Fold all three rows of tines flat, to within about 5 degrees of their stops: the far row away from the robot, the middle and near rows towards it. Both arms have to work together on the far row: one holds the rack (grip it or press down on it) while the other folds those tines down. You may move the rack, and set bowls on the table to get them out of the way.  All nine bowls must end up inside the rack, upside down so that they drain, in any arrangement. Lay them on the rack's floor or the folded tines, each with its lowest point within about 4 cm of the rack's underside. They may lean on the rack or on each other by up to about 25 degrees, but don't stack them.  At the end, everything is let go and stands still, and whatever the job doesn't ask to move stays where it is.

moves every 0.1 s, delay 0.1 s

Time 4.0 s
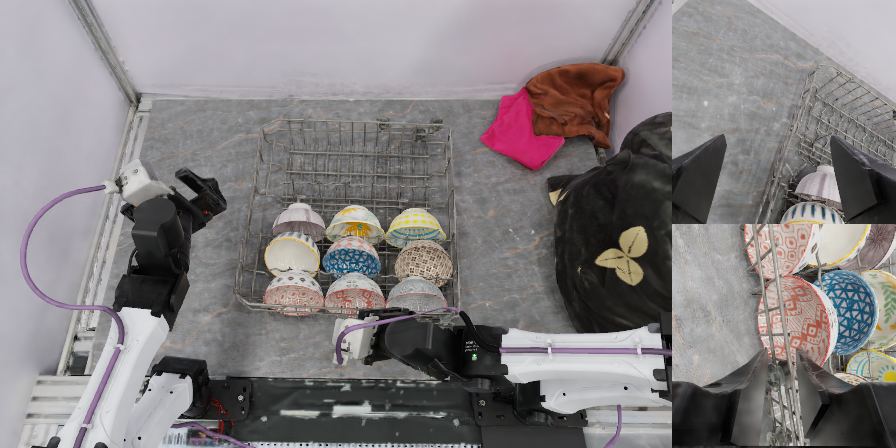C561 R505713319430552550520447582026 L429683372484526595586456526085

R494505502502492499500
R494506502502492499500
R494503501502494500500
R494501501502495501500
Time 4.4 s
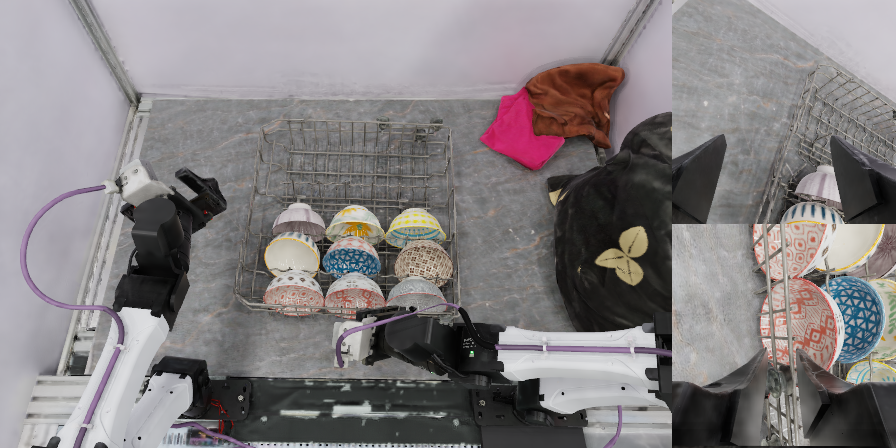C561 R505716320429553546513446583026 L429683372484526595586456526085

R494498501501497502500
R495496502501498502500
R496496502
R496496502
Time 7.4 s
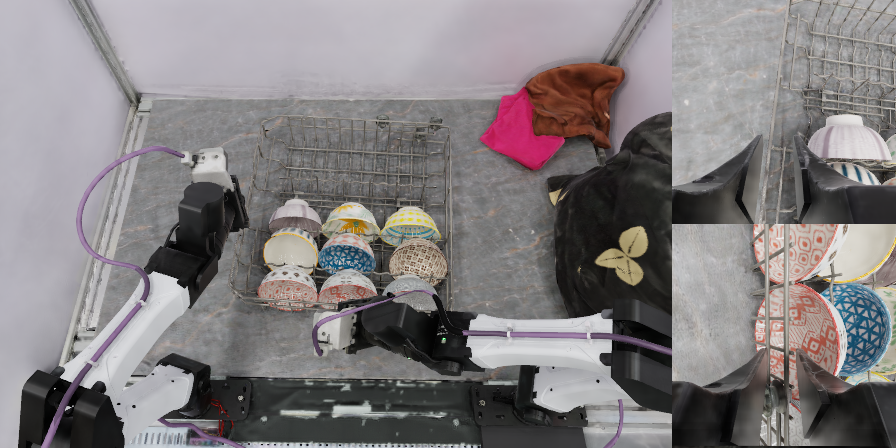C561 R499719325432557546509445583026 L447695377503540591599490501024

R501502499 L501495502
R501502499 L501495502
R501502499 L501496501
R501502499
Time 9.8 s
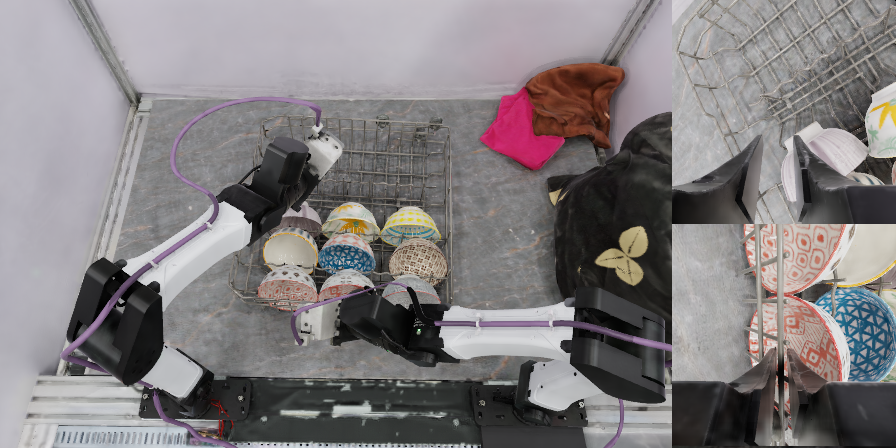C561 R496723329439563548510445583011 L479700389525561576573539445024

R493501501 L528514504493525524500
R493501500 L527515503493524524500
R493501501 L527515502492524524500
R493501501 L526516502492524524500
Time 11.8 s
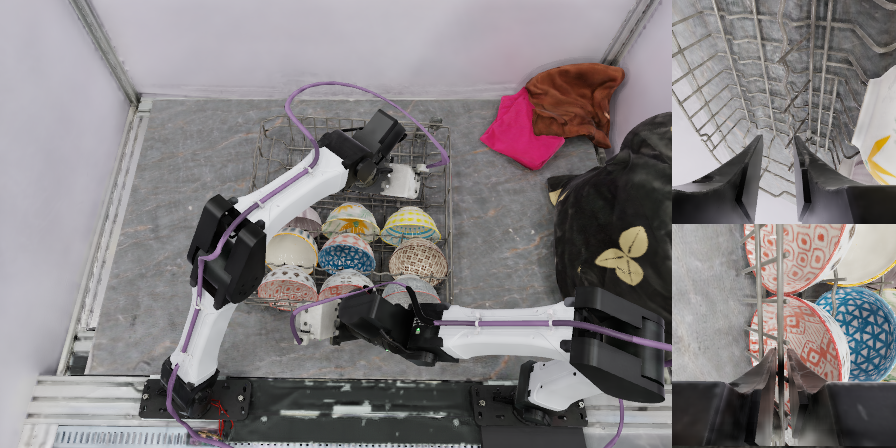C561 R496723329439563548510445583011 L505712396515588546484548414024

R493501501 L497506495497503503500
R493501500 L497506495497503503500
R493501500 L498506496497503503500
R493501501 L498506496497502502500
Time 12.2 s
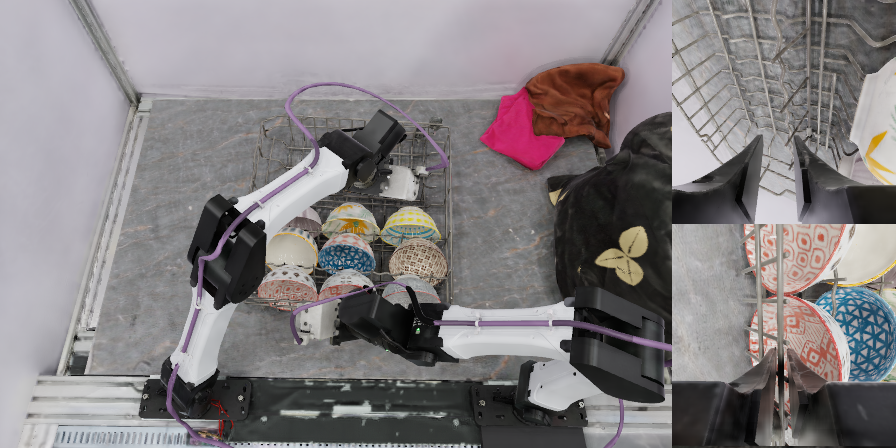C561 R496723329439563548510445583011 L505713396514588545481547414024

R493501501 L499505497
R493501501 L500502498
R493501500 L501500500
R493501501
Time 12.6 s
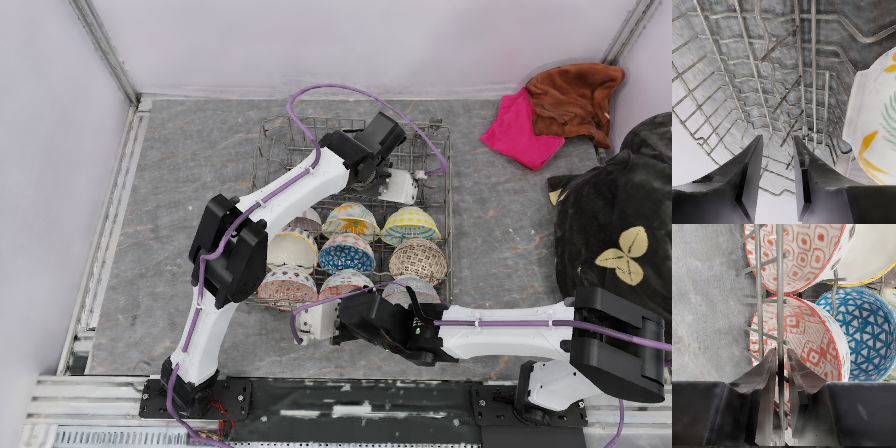C561 R496723329439563548510445583011 L504714395513590543479544413024

R493501501
R493501501
R493501500
R493501501
R493501501
R493501500 L502511506499499501500
R493501500 L505522512498499502500
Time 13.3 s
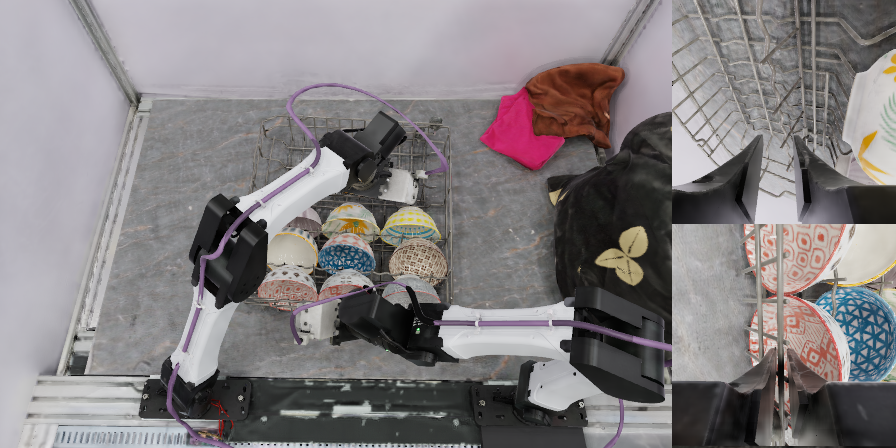C561 R496723329439563548510445583011 L505714395514590542479544413024

R493501501 L506527514497499503500
R493501501 L504528511497500504500
R493501501 L501522508497499503500
R493501501 L499515509
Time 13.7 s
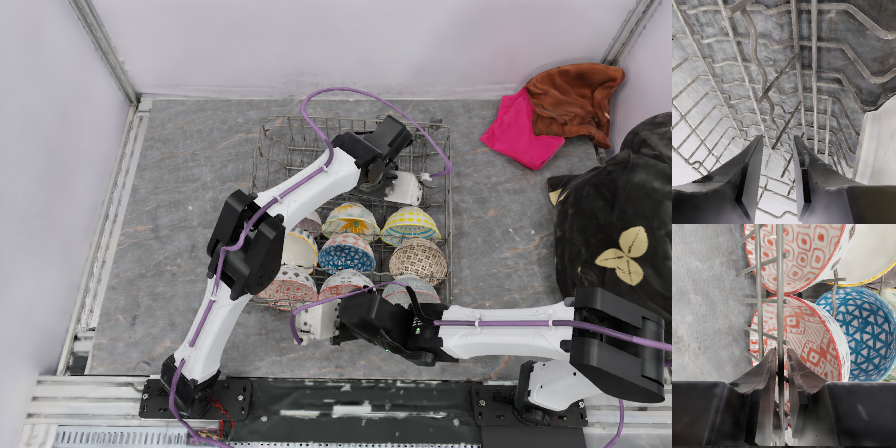C561 R496723329439563548510445583011 L508723398511591540477541412024

R493501500 L499510509
R493501501 L497509507499499501500
R493501501 L497506506
R493501500 L497502506
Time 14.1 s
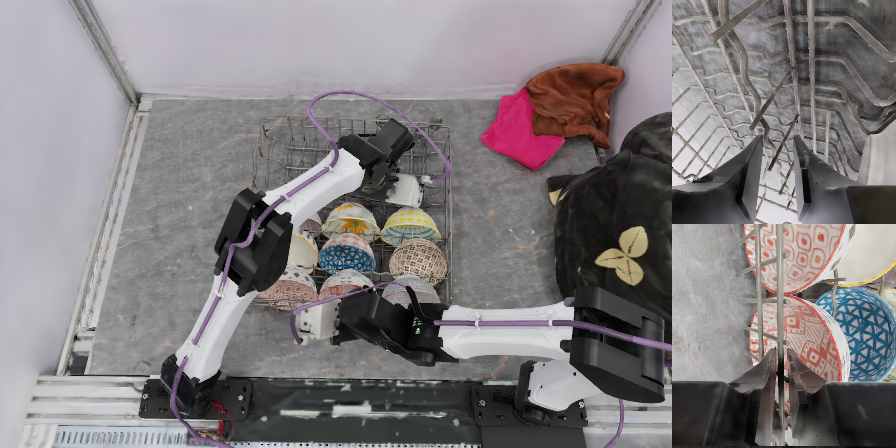C561 R496723329439563548510445583011 L508727400510592538477540411024

R493500501 L495500503500499500476
R493500501 L495499502500499501476
R493501501 L495499502500499501485
R493501501 L494500499499500501492
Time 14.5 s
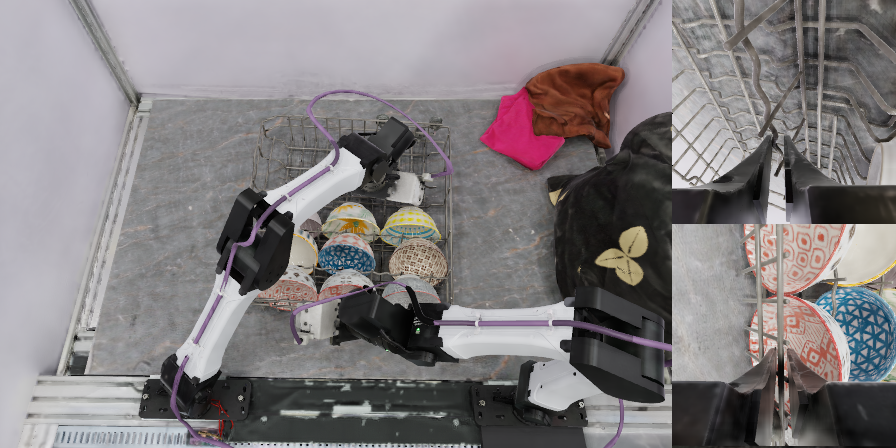C561 R496723329439563548510446583011 L509727401510591539478541411009

R493500500 L494501499499500501492
R493501500 L494500499499500501492
R494501499498499501490 L494501499
R494502498 L494501499
R495503493497497500490 L495500503501499501492
R496504489496496500490 L495500508502499500492
R495507482494494500490 L494501519506498499492
R493510476491491499490 L494502531510497498492
R493510475491491499490 L493504537512496498492
R493510474491491499490 L493506543514496497492
R493510474491491499490 L493510543513496497492
R493510474491491499490 L493513542513497497492
R493510474491491499490 L492516544514497497492
R493510474491491499490 L492519545515497498492
R493510475491491499490 L492521548516497498492
R494510475491491499490 L491523549517497498492
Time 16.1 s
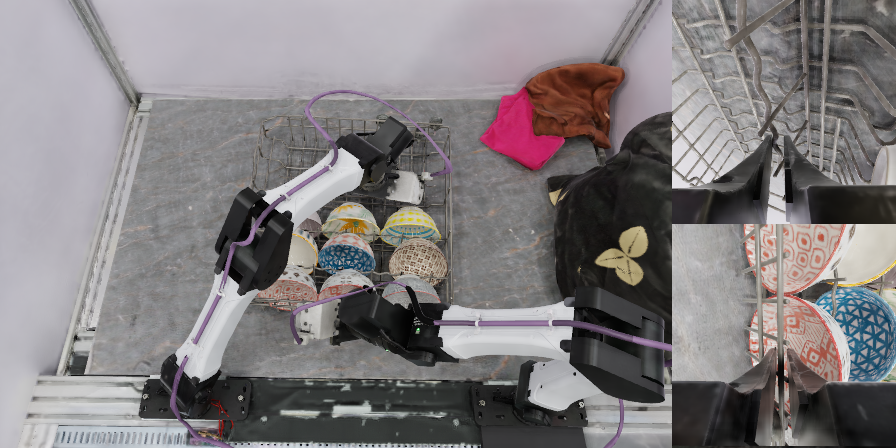C561 R496723329439563548510446583011 L509727402512591541479542412008

R494509477492492499490 L490528548517497499492
R494509479493493499490 L489533545515498500492
R495508481493493499490 L488536540513498501493
R495507482494494499490 L486540536511498502493
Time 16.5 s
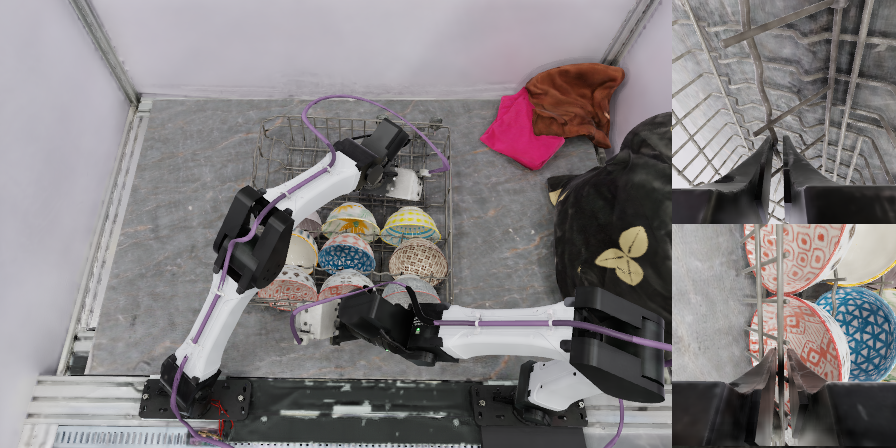C561 R496723329439563548510446583011 L510729407516587547481550415007

R495507484494495500490 L485543533509498503493
R496506486495495500490 L484546530507498504494
R496505487495496500490 L483548526506498505494
R496505488496496500490 L481551522505498506494
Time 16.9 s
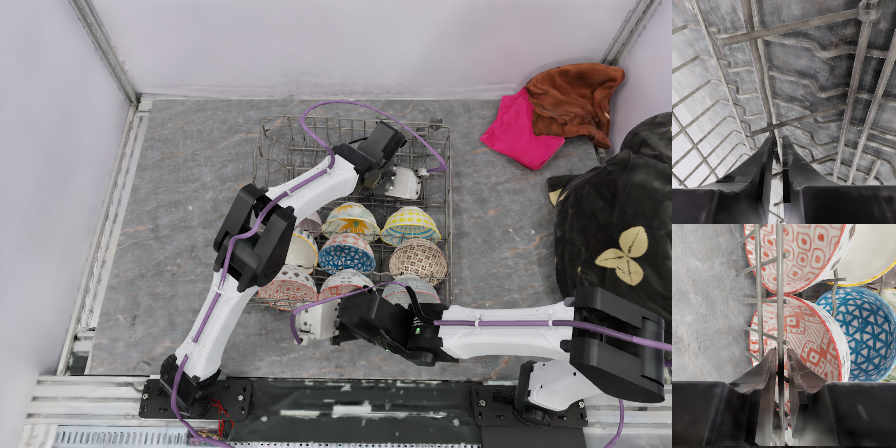C561 R496723329439563548510446583011 L510732411518584552483554418006

R496505488496496500490 L480552517503498507494
R496505488496496500490 L479555513501499508494
R496505488496496500490 L478557508499499508494
R496505488496496500490 L477560503497500509494
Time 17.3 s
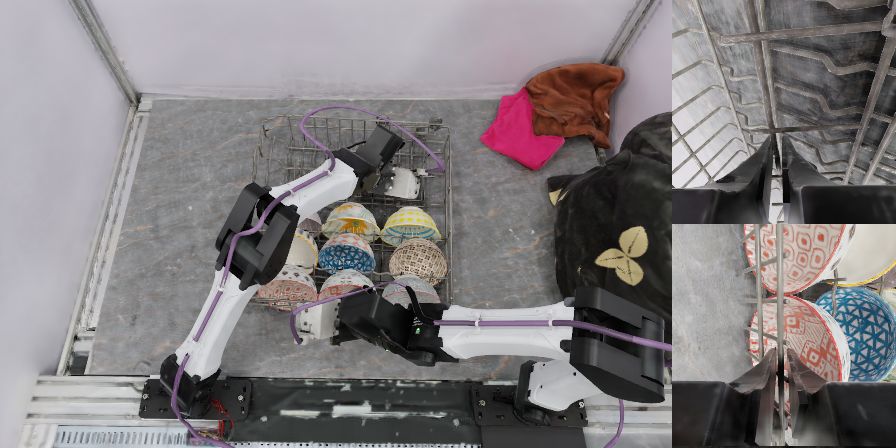C561 R496723329439563548510446583011 L511735414519581555485558420006

R496505488496496500490 L476562499495500510494
R497505488496496500490 L474565495493500511494
R497505488496496500490 L473566492492500512494
R497505488496496500490 L473566490491500512495
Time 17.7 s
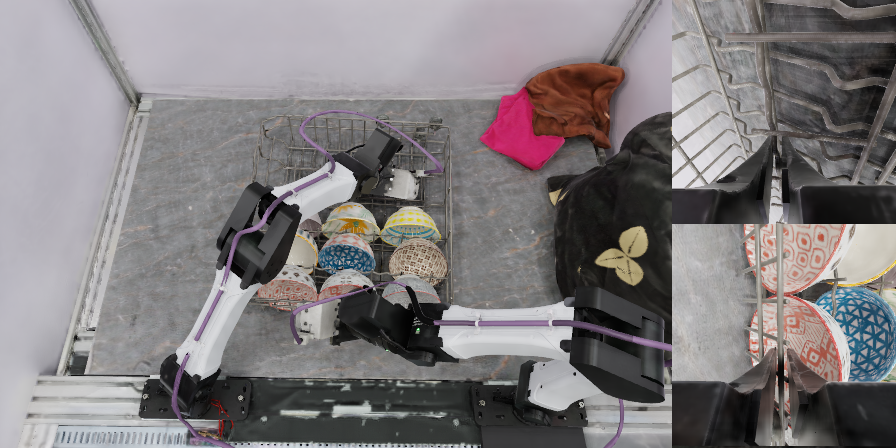C561 R496723329439563548510446583011 L511737415520580557486560421006

R497505489496496500490 L472564488490500512495
R497505489496496500490 L472563488489500513495
R497504491497497500490 L478548491493500511495
R498503493497498500490 L483535495496500510495
R498503494 L486527497498501509495
R499502497499499500490 L490518496499501509495
R500500500500500500490 L494509494500501508495
L494508494500501508514
L494507494500502508509
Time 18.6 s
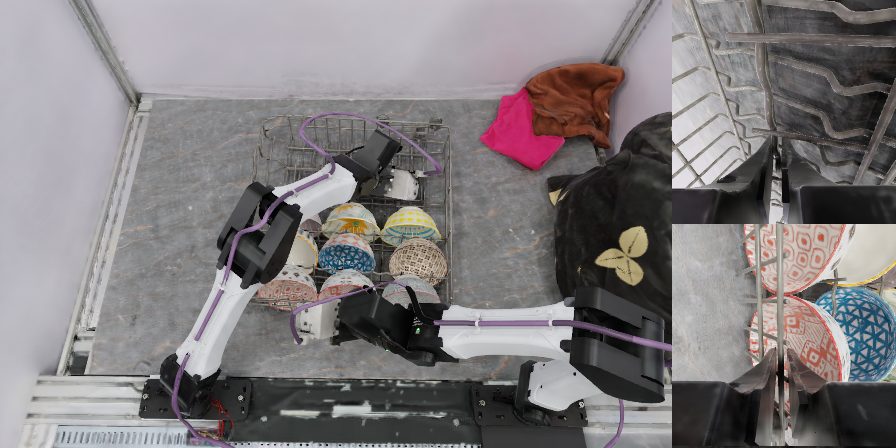C561 R496723329439563548510446583011 L511738416520579558486561422006

L493502490500502508507
L497494488501501504500
L498484486502500502500
L498476484502500500500
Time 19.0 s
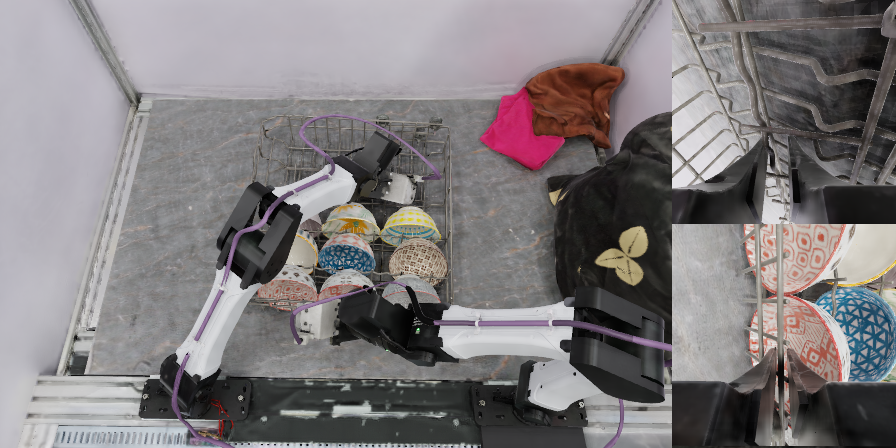C561 R496723329439563548510446583011 L509739415517580558480560422015

L499471484503500500500
L500470486503499499500
L503471489504499498500
L504473492504499497500
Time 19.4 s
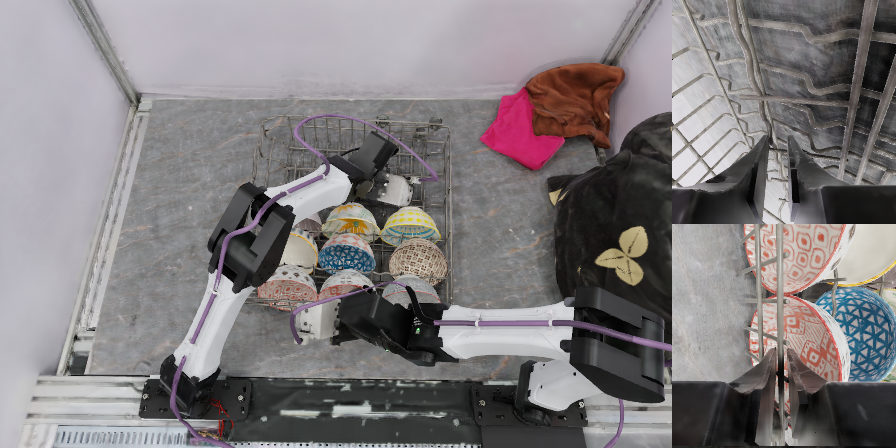C561 R496723329439563548510446583011 L507735412516581557479559422014

L505475494505499497500
L507474496506499496500
L509472498507499496500
L510470498507499495500
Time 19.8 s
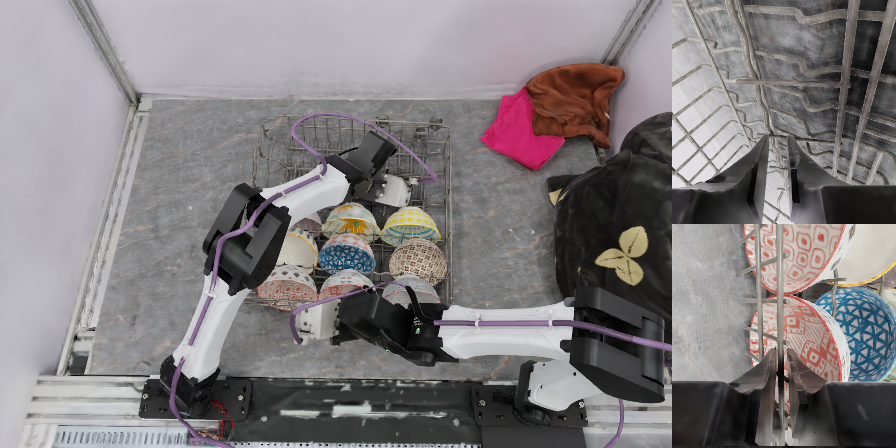C561 R496723329439563548510446583011 L505733410516581556478558422014

L510469499507499495500
L511472498507499495500
L510475498506499496500
L510479498506499496500
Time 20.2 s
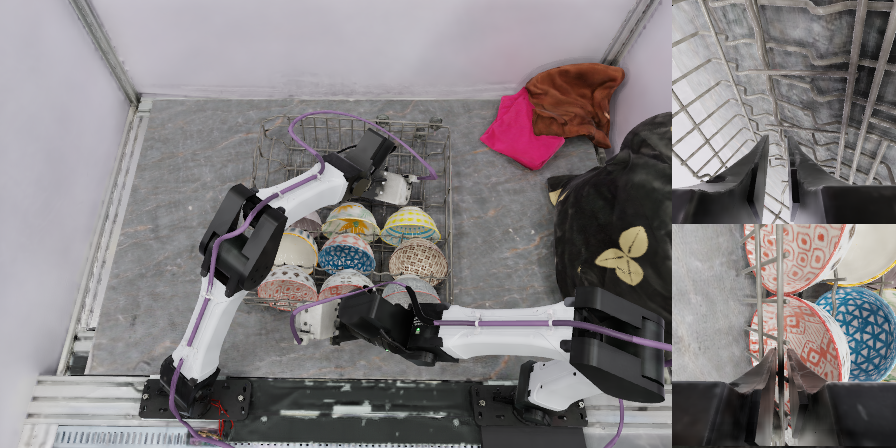C561 R496723329439563548510446583011 L505730410516580557479559422014

L511481499506499496500
L511481499506499496500
L511480499506499496500
L511481500506499496500
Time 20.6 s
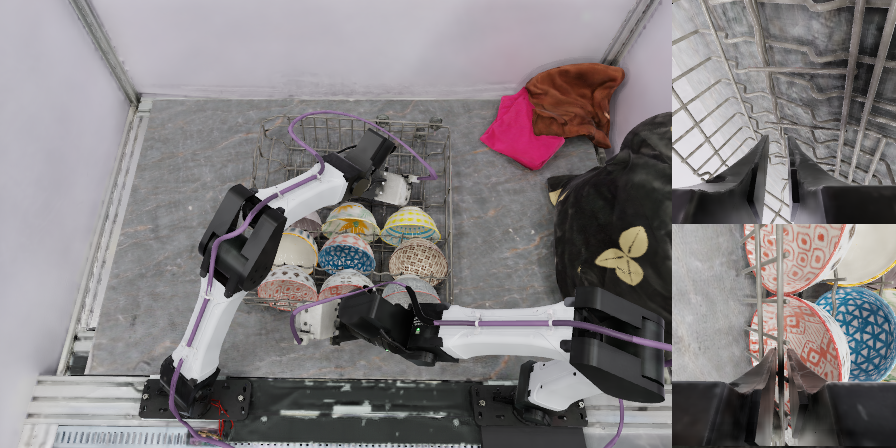C561 R496723329439563548510446583011 L505730409516580557479560423014

L509484502505499496500
L505491503503499496500
L501498503
L499503502
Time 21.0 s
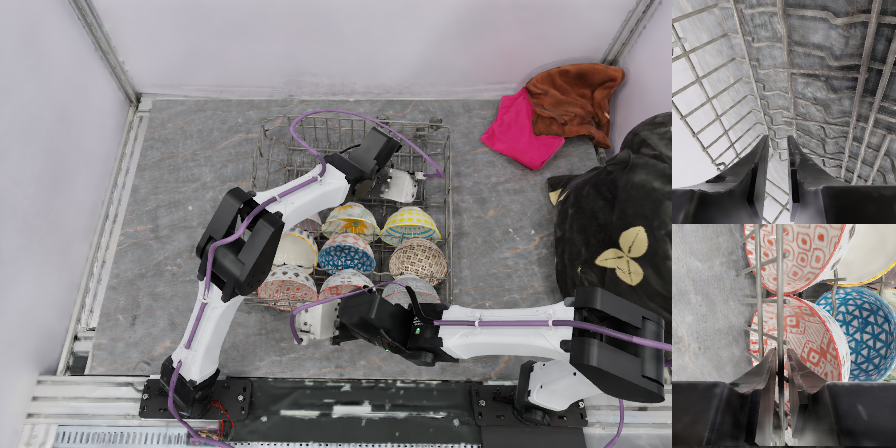C561 R496723329439563548510446583011 L508724409519577561481564426014

L498504501
L499504501
L500504500
L500503499
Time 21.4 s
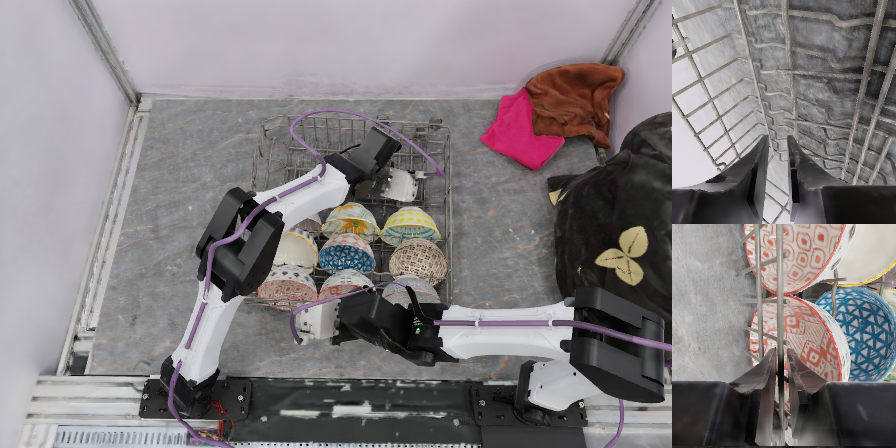C561 R496723329439563548510446583011 L508724409519576562482564426014

L500503499
L500503499
L499503500
L499503500
L499514501495500503505
L498524503491499506505
L498524503491499506500
L497523503492499505500
L495523502494499504500
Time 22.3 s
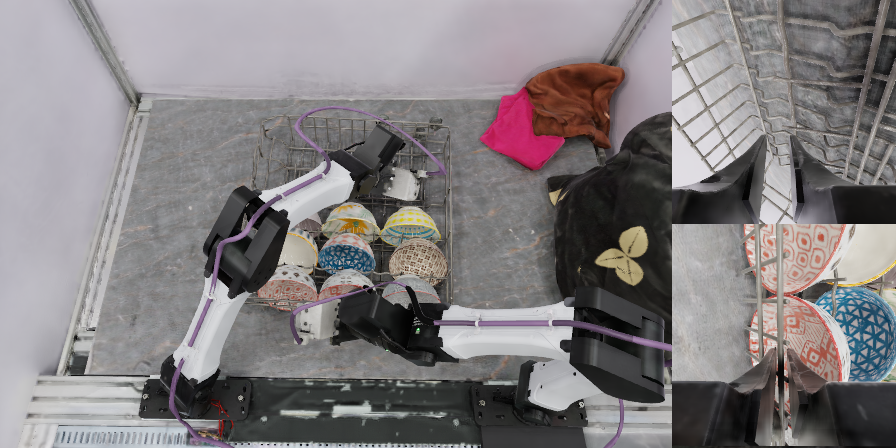C561 R496723329439563548510446583011 L509727410517579559480561423018

L497520507496498502500
L500519511497498501500
L500519511497498501500
L499515507497499501500
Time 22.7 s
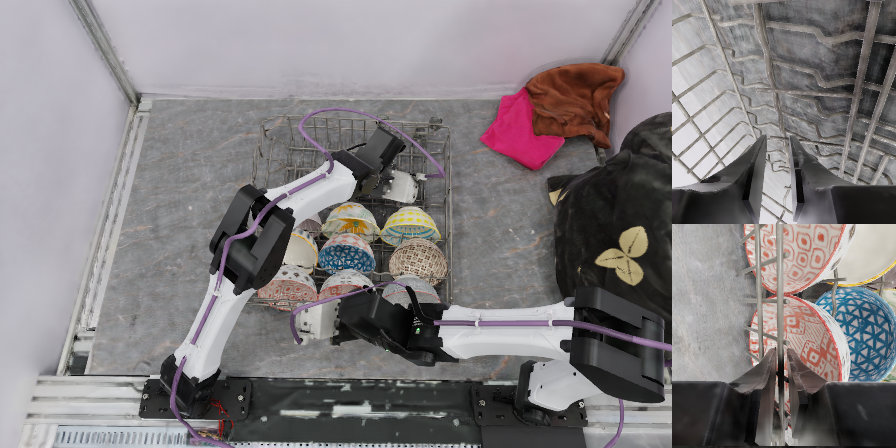C561 R496723329439563548510446583011 L509731411515581557480559422018

L499510504
L499507503498500500481
L500506503498500500481
L499506503499499500488
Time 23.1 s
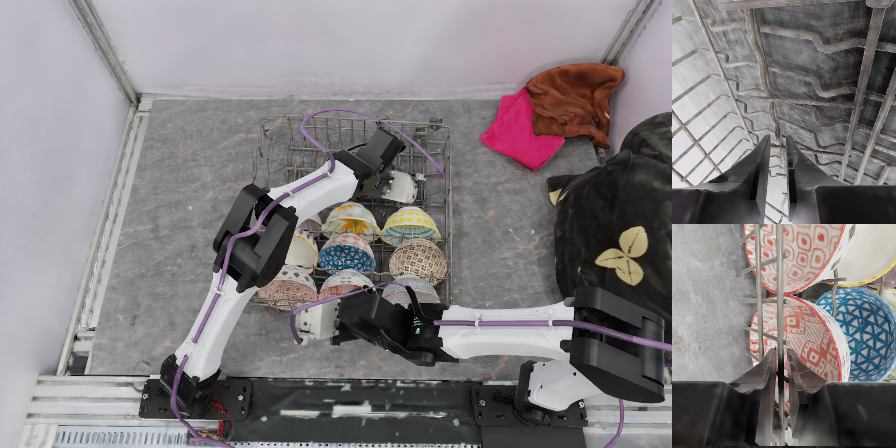C561 R496723329439563548510446583011 L508733412514582556480558421006

L499506503
L499506501
L499506501
L499505501
